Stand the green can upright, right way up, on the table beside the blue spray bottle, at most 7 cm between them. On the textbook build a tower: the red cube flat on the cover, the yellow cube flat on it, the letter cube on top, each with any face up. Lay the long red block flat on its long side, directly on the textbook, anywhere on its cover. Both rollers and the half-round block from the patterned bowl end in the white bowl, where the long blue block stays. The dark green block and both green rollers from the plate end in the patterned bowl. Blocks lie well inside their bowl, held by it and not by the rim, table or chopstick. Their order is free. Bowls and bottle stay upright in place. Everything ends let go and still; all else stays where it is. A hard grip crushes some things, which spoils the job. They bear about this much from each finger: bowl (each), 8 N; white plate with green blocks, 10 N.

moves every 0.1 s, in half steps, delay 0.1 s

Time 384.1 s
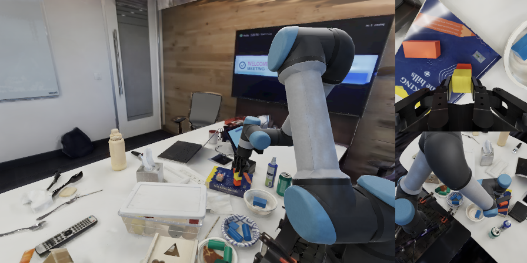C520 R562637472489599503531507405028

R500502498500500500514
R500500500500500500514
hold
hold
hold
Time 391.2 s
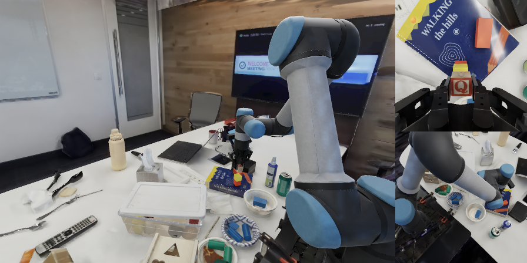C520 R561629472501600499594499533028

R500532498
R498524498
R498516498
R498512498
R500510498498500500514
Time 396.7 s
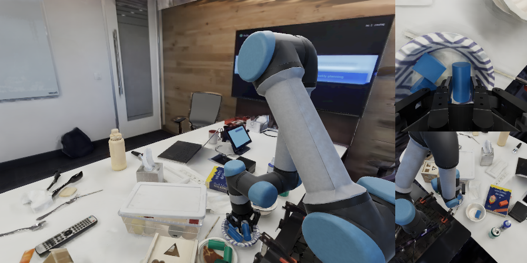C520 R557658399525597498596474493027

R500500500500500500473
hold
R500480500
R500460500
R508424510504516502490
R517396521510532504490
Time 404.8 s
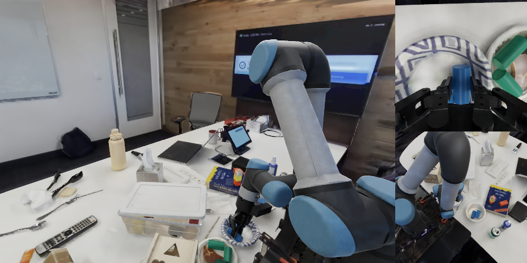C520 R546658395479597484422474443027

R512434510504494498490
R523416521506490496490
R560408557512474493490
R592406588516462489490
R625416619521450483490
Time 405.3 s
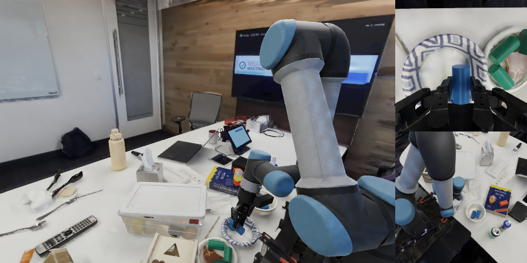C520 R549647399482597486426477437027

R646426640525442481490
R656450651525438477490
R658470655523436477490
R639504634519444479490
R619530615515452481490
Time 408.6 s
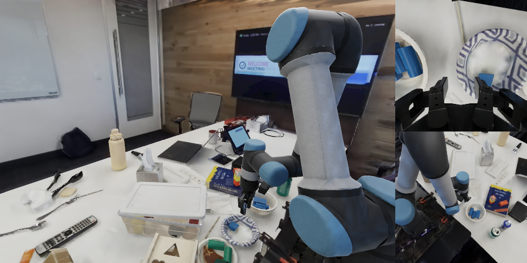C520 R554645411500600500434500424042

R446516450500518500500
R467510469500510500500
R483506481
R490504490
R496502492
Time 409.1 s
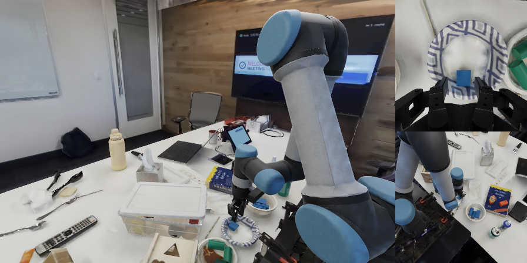C520 R548647406500600500429500430042

R498502494
R498502496
R500502496
hold
hold
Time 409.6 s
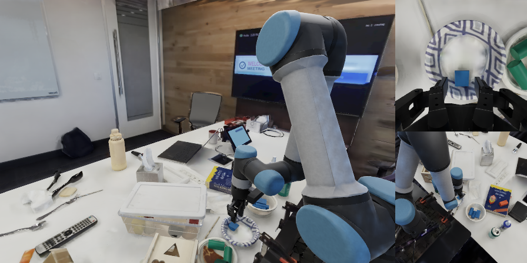C520 R547647405500600500429500429042

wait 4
R500518502
R498538502
R498554502
R498562504
R498556504
R498548504
R498534504
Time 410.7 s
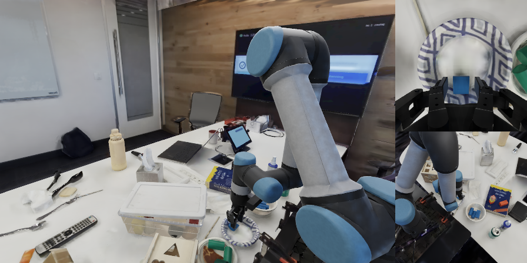C520 R548655404500600500429500429042

R498522504
R498512504
R498506504
R498500506500502500460
R498498504500502500460
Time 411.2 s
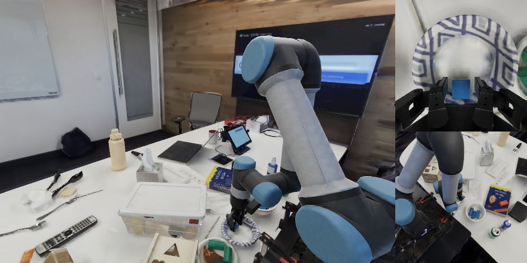C520 R548658405500600500429500430042

R498498504500502500460
hold
R500496502500500500467
R500496502500500500473
R500496502500500500473
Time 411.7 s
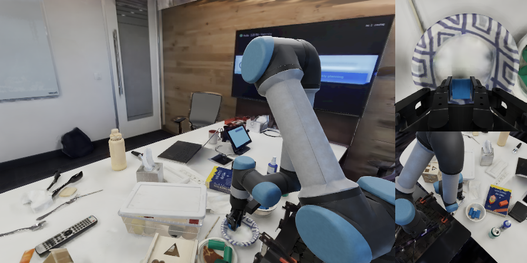C520 R547658405500600500429500430027

R500498502500500500473
hold
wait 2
R500480500
R500460500
R506430506500496502490
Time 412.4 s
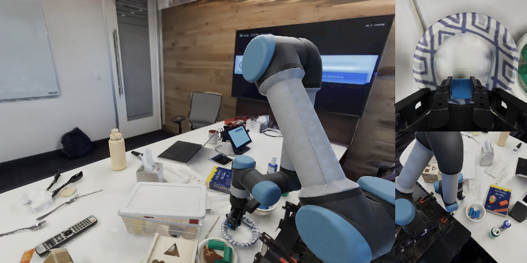C520 R547657405500600500429500430027

R514408511500492504490
R542402544502474510490
R569402575501458514490
R599424610503442520490
R621444633505428524490
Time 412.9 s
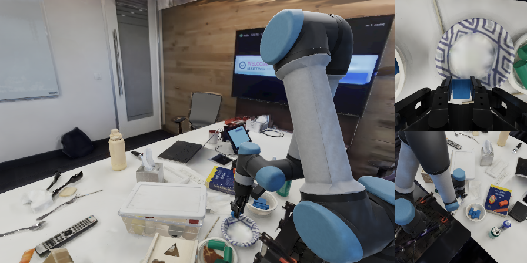C520 R552643412496600500438498422027

R630472646509424526490
R634494652511422528490
R619522633513430525490
R601542614511440522490
R573556579509458514490
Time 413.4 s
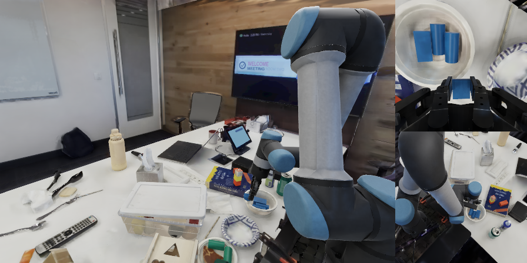C520 R569640432483599501469495405027

R546564550506474510490
R527560527504486506490
R513554513502494502490
R506538504
R504526500
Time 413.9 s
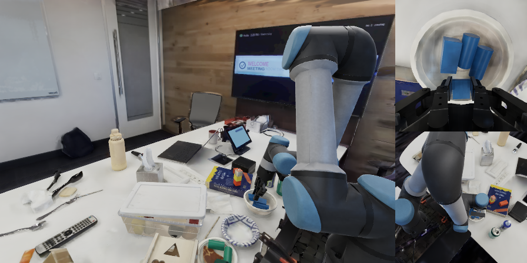C520 R576649440478598501484497401027

R502516500500500500514
R502510498500500500508
R502508500500500500508
R502506498500500500508
R502504498498500500508
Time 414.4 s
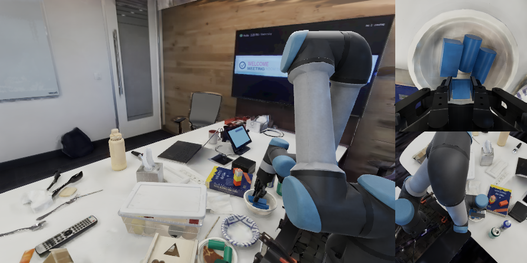C520 R576651440478598501484498401037

hold
hold
hold
hold
hold
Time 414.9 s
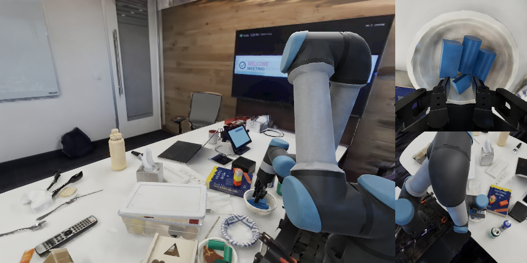C520 R576651440478598500484497401035

hold
R502482500
R506464500
R491452482
R474444459
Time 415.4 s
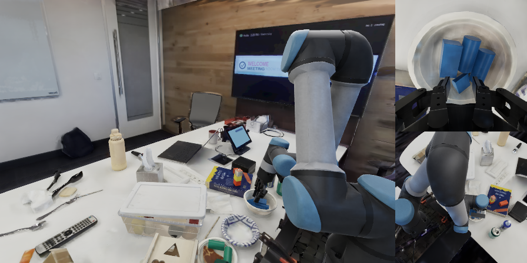C520 R577649440478598500484497401035

R433448417502500496500
R399456382502500494500
R368468354502500492500
R351478336502498492500
R339488325502498492500
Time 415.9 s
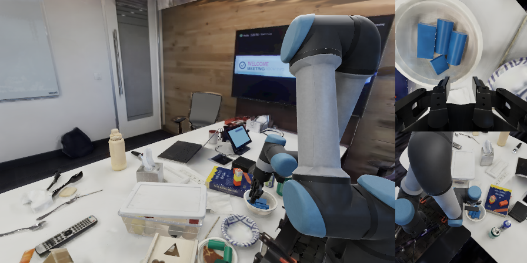C520 R566643427480598501484498401035

R335496321502498492500
R335504321502498490500
R337510323502498490500
R353516338500500492500
R368520354500500494500
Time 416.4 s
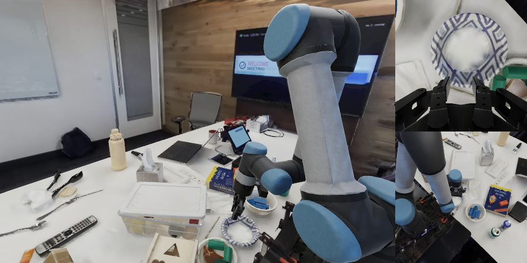C520 R539642399486599502484499401035

R397524386
R420526413500500496500
R448520444
R469514467
R483508481
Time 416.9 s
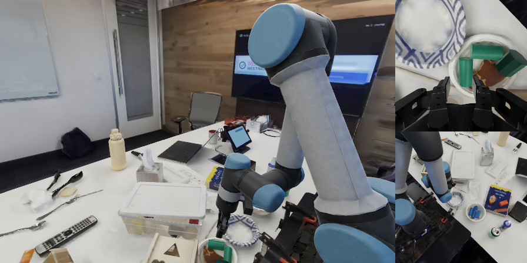C520 R526646385488599501484500401035

R490504490
R494502494
R496502496
R498500498
hold
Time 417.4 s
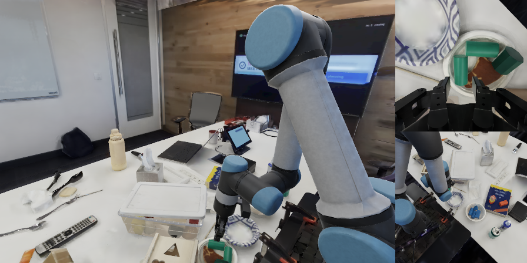C520 R525646384488599502484500401035

hold
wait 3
R512510499508500488500
R522522493515500479500
R526538493517500475500
R524550493517500475500
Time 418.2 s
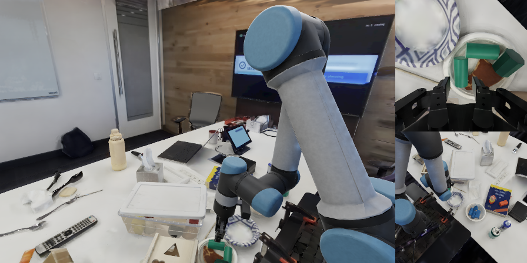C520 R526648383493600505484504401035

R518552497513500481500
R512552501508500488500
R506546502504500492500
R502542502
R500530502
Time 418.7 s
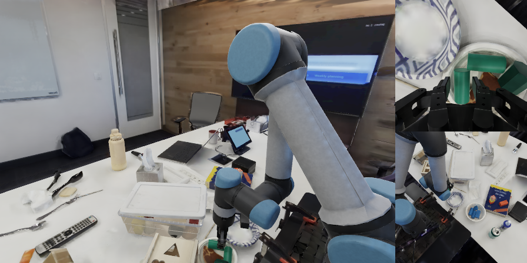C520 R529655383501599510485511402035

R500520500
R500512500
R500506498
R500502498500500500465
R500500498500500500465
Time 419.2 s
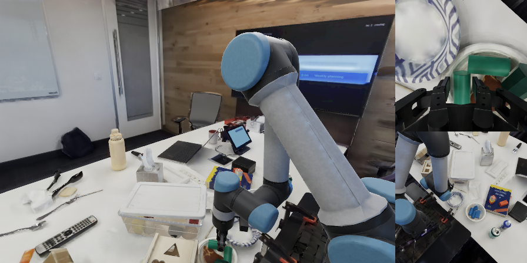C520 R529657383502599511485511402035

R500500500500500500465
hold
R500500500500500500473
R500500500500500500473
R500482500500500500473
R500464500
R506430502
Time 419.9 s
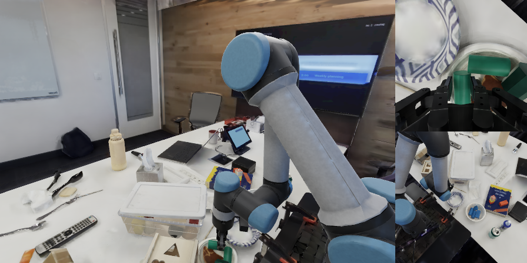C520 R528657383502599511485511402027

R512402504498500500490
R541400520494500498490
R569408535490500498490
R604446552484500495490
R629482565482500495490
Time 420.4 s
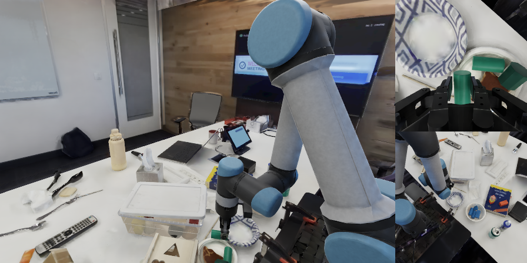C520 R532645386503600509485509401027

R623524563482500495490
R610554555484500495490
R577566537488500498490
R549570522492500498490
R528560509
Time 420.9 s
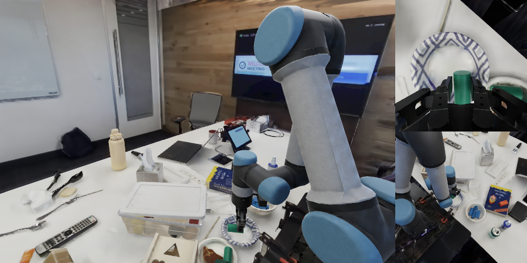C520 R549649395505600500486501401027

R514550505
R506534502
R504520502
R502512502500500502514
R502506502500500502508
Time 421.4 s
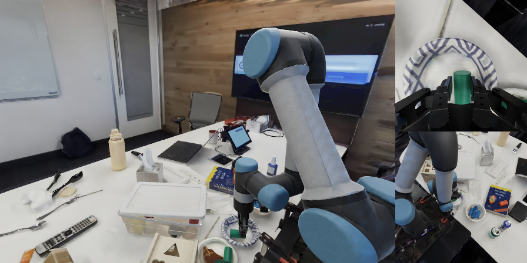C520 R551655395506600499486500401027

R502502502500500502508
R502500502500500500508
R502500502500500500508
hold
hold
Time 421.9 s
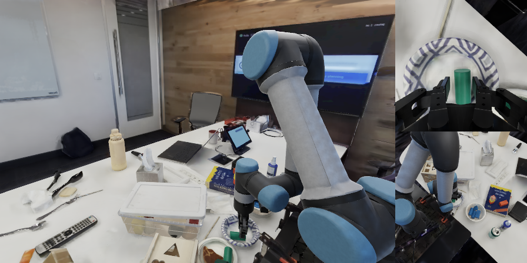C520 R551655395505600499486500401035

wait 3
R498482498
R496462498
R481444475506506496520
R464430450510510492520
R436430407520518489520
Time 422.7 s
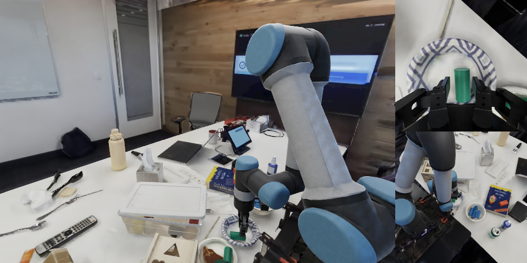C520 R550651394506600500485501401035

R413434370529526483520
R399448342535530481512
R389460325539534480500
R395476333539532484500
R402488348537528486500
